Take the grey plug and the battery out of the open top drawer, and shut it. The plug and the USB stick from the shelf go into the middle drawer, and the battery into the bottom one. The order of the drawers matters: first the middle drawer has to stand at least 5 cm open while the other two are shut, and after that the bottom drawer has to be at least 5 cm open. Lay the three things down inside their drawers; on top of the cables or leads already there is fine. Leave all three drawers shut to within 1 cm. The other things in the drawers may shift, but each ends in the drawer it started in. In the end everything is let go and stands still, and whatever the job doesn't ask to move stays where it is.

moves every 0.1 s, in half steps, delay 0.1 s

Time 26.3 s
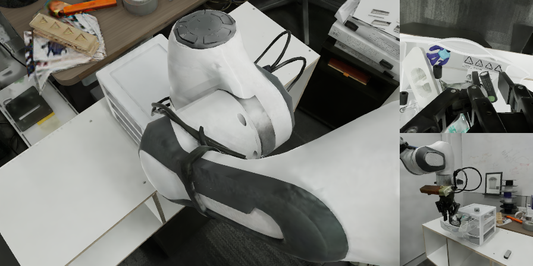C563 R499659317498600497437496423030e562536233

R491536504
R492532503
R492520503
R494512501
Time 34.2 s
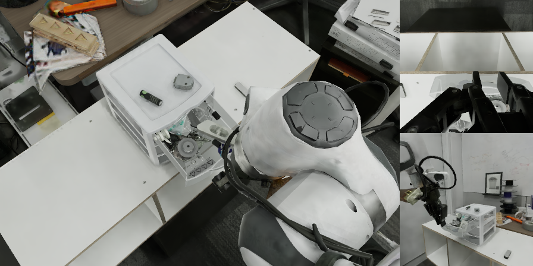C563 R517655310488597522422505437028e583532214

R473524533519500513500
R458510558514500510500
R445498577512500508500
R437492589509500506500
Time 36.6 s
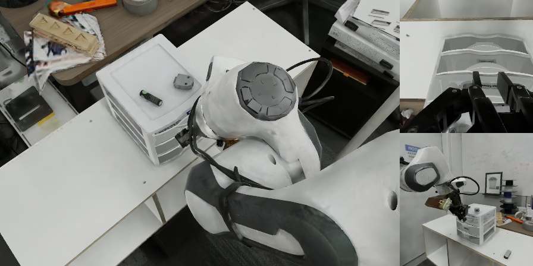C563 R499659337479591535421505439028e563536235

R487490508
R491492506
R496496503
hold
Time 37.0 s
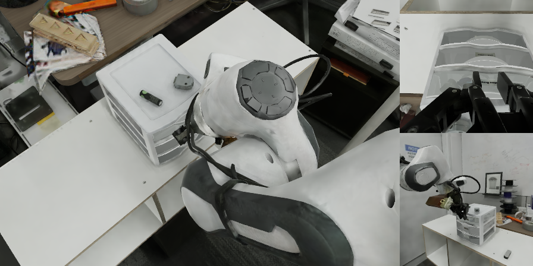C563 R497657338477590536422506438028e562536235

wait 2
R512506486
R523512471
R523536469500500500516
R521556470500500498516
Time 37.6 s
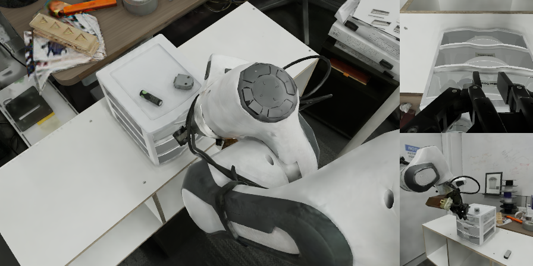C563 R498658337477590537422506437029e562536235

R516548477500500498514
R509552484498500498521
R506550487498500498516
R506548489500498498514
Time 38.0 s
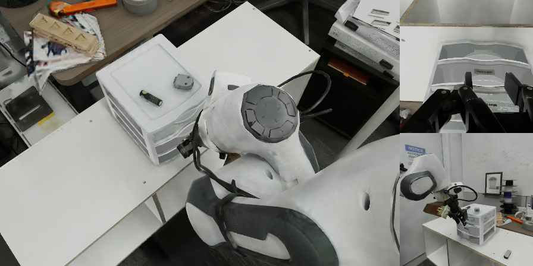C563 R499665335477590537422506437050e560537237

R509538492500498498505
R506526501
R503514508
R499506514
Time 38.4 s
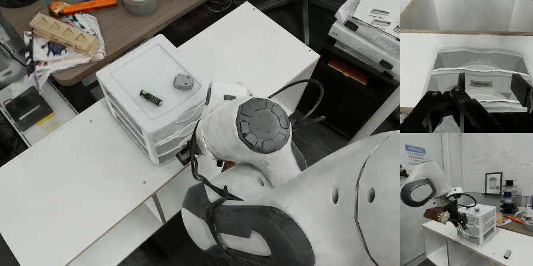C563 R498670334477590537423507436060e557539240

R495502517
R495504517
R495506515
R496506513
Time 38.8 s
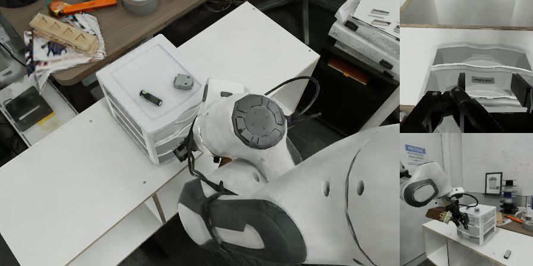C563 R497670336477590538423507436060e556540241

R499506508
R505506505
R506504501
R508504499
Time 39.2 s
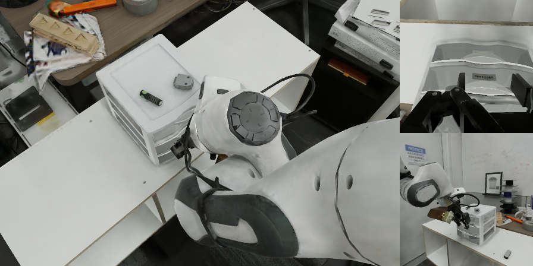C563 R496670338477590538423507436060e555541243

R508504499
R508504499
R508502497
R506502497
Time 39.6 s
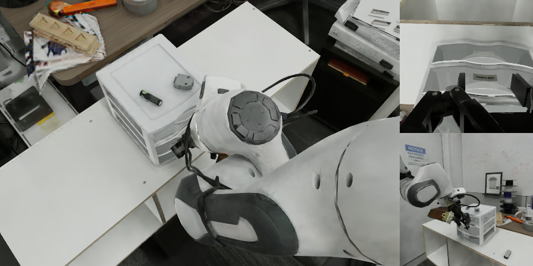C563 R496671338477590538423507437060e555541243

R504500497
hold
hold
hold
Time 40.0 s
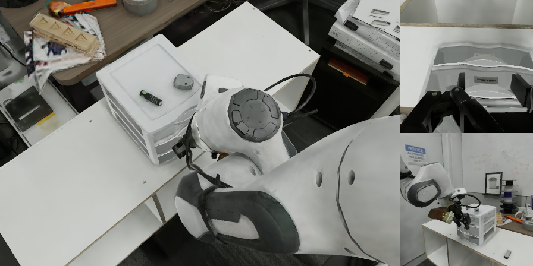C563 R496671338478590537423507437060e555541243

hold
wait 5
R500498498500500502460
R500498498500500502460
R502498500500500502460
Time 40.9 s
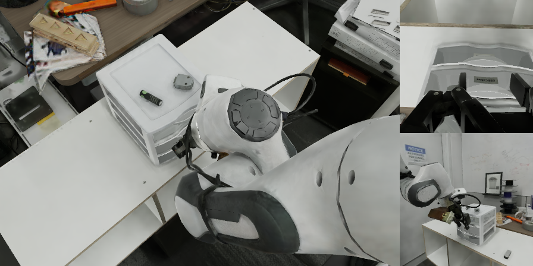C563 R496671338477590536423506436053e555541243

R502498500500502500460
R502498498500502500460
R502498498500502500460
R502498498500502500460
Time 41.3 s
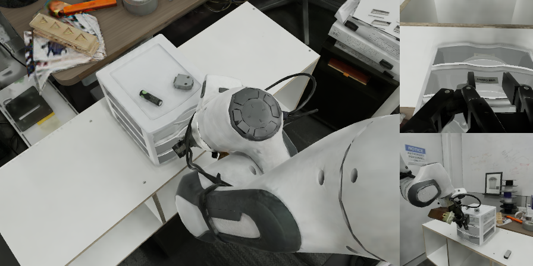C563 R496671338477590536423506436040e555541244

hold
hold
hold
hold
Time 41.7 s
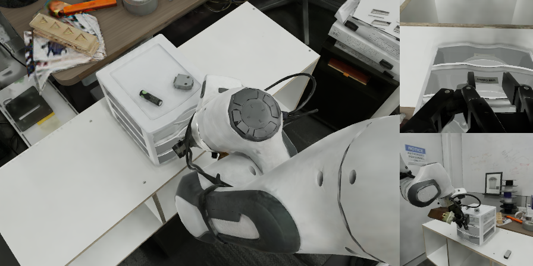C563 R496671338478590536423507436040e555541243

R508498490
R517498483
R534498461
R549498443
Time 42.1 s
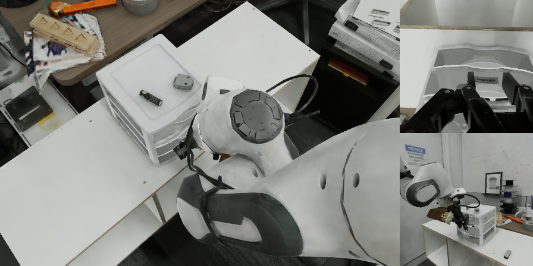C563 R497671337478591536423507436040e555541243

R542498452
R544498449
R542498452
R541498454
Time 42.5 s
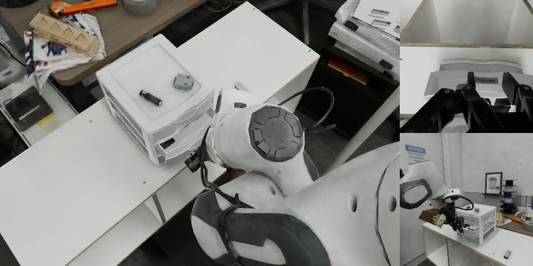C563 R503671329478591535422506437040e560538238

R530498466
R527498471
R524498477
R523498480
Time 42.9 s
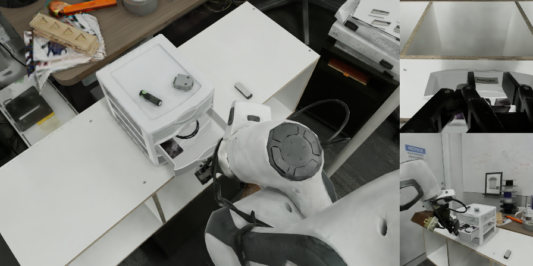C563 R508671324478591535422505438040e563536235

R519498482504498499490
R518498485
R516498487
R516498487506498499490
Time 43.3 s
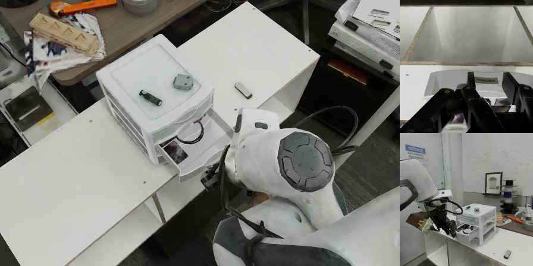C563 R510671320478591535422505438040e565535232

R516498489506498499490
R511498494506498499490
R508498499506498499490
R503498504
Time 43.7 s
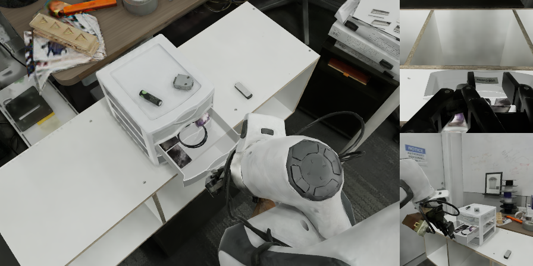C563 R512671318478591535422505438040e566535231

R501498506
R499498506
R499498508
R499498508
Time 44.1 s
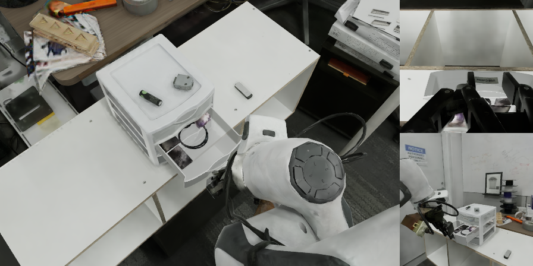C563 R513671318478591536422505438040e566534230

R499498508
R497498509
R497498509
R497498509
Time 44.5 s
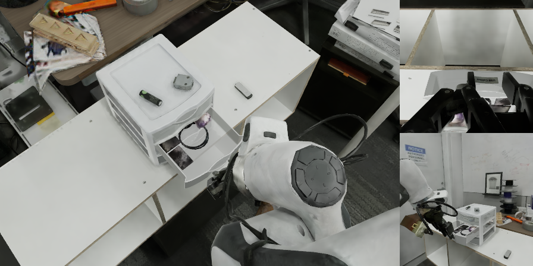C563 R513671317478590537422506438040e566534230

R497498509
R495498507e505500507
R495498507e505500505
R495498505
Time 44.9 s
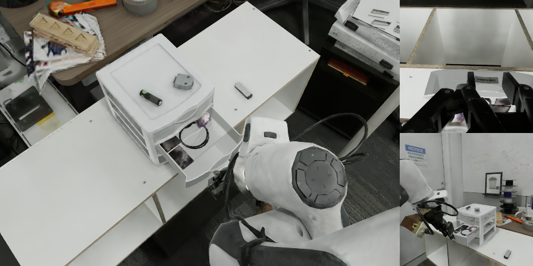C563 R513671318478590537423507437040e565535230

R495498505
R492498503500500500514
R494498501498500500513
R498498498498500500513
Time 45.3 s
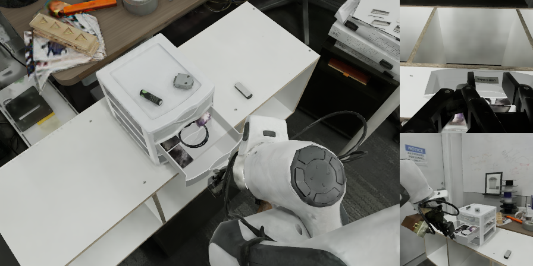C563 R513671319478590538423508437042e565535231

R503500491498502500508
R511508482
R516510477495502497500
R523482469487504494500
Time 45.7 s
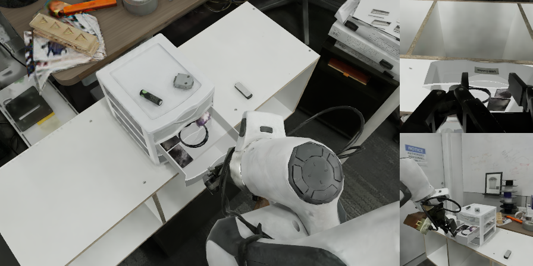C563 R511669320477589539424508436053e565535230

R528454462480504489500
R520418488471504483500e572480424
R520384519463508476500e565482429
R511362551462510472500
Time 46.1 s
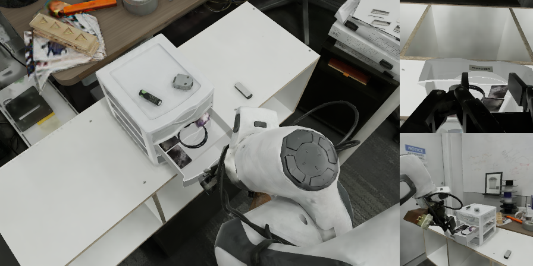C563 R510666319478592532425505434053e568534229

R495362564463510474500
R478404561467498477500
R470444558470488479500
R475486541475488484500
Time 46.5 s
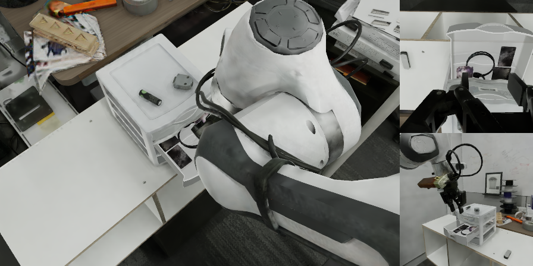C563 R508643330489597520425505434053e572533224

R469508544479476485500
R466514547479464487500
R457512554479456487500
R450508562480452489500
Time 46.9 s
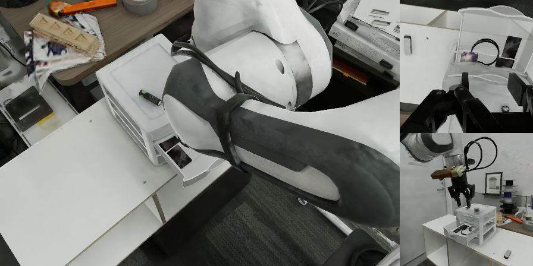C563 R505639338494599514432507427053e567535232

R450510560480454489500
R453514553480458491500
R457516542481464493500
R470516524483476497500
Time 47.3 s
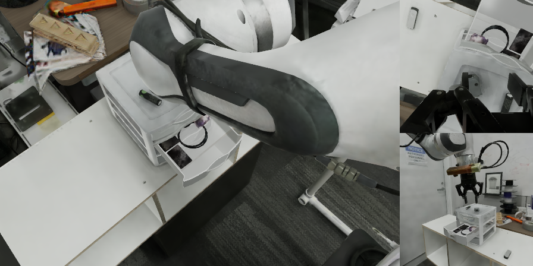C563 R498638350499600510453508412053e559540243

R474514515483480497500
R479512508484482499500
R481510506484482499500
R482510503484484499500
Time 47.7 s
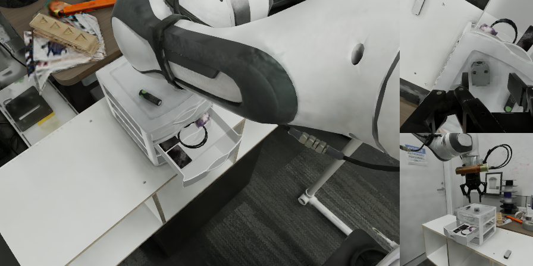C563 R495638355500600508462507408053e555544249

R484512501484486501500
R484512499486488501500
R485512497486488501500
R485512495486488501500
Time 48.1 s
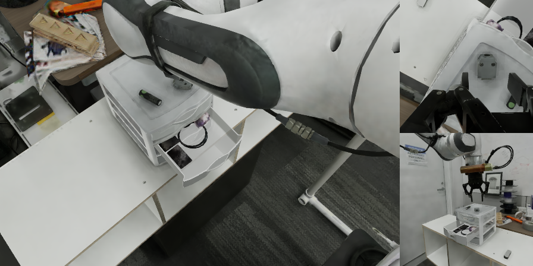C563 R493637358502600506470507405053e552547253

R490512490486492501500
R494514487486496501500
R497514482486498501500
R498514480486498502500
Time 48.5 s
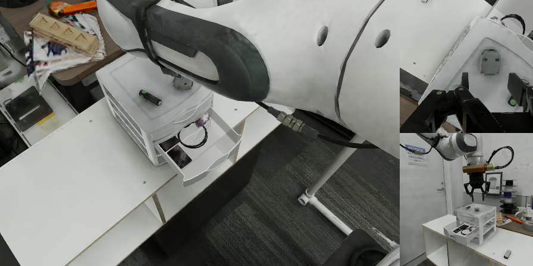C563 R491637360502600506473506404053e551548254

R498514480486498502500
R500512478486498502500
R499510482490498502500
R498506488494498501500
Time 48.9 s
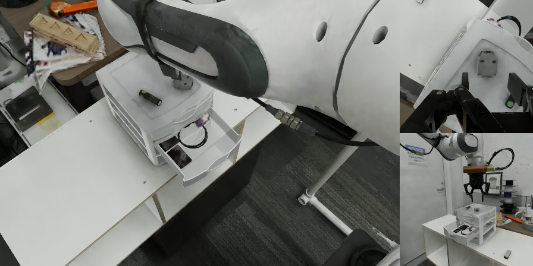C563 R491638358502600502473503404053e551549255

R497504494
R497502496
hold
hold
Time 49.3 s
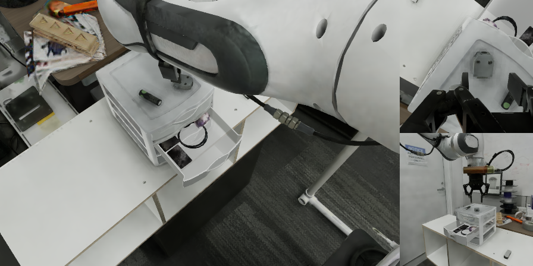C563 R491639357502600500474500403053e551549256

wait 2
R502522502500502500500
R505544503500504502500
R503552504
R503552504
R500546502
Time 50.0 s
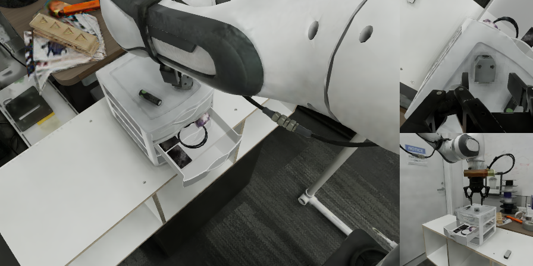C563 R491644357502600499473499404053e551550257

R500538500
R500526500
R500514500
R500508500
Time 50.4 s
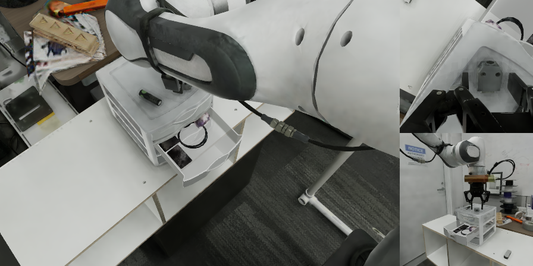C563 R492649358502600498473499404053e550551258

hold
R500504500504502501460
R500504500504502501460
R502504498502502502460
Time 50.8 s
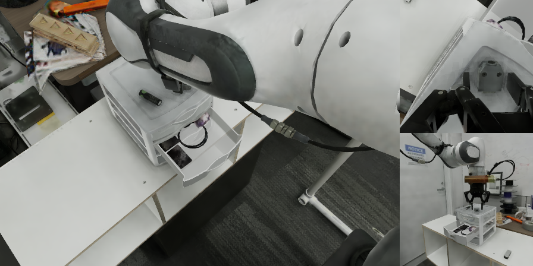C563 R491649358501600499473499404046e550552259

R501500496502502500460
R501498496502502500468
R503496495500502500472
R503496495500502500472
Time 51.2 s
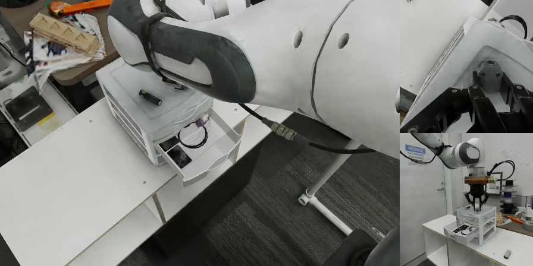C563 R491650358501600500473500404028e550551258

R503496495500502500472
R501496496
hold
hold
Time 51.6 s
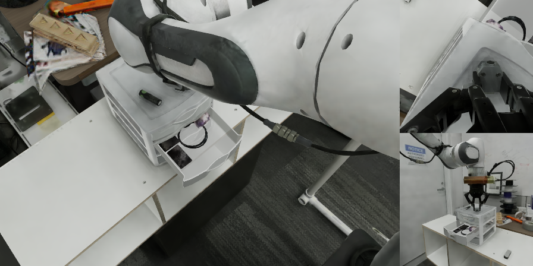C563 R492650358501600500472500404028e550551258

hold
R502474500
R506450499
R517454469500514498490
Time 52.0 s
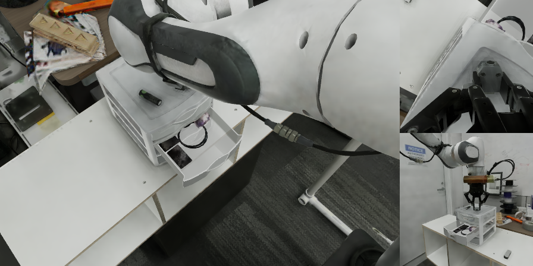C563 R492648358500600500472500404028e551550257

R526466439498528498490
R527484436497528496490
R531494421497532496490
R534498417500538498490
